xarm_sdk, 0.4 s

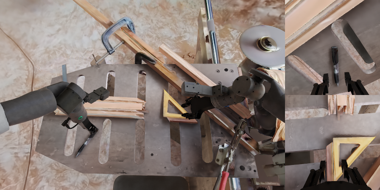R 419 -130 112, 3 61 -79, 100 -5 1, 31. L 351 245 81, -7 5 -100, -55 -83 0, 32. Camera 140 -3 863, 42 4 -91, 2 -100 -4
right.set_servo_cartesian([418.7, -130.3, 111.7, 179.6, -37.4, 87.4])
right.set_gripper_position(367)
left.set_servo_cartesian([351.1, 245.3, 80.5, 180.0, 4.9, -33.4])
left.set_gripper_position(372)

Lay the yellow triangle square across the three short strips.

right.set_servo_cartesian([418.9, -130.4, 111.8, 179.6, -37.4, 87.4])
right.set_gripper_position(371)
left.set_servo_cartesian([351.2, 244.1, 94.0, 180.0, 1.2, -33.4])
left.set_gripper_position(373)
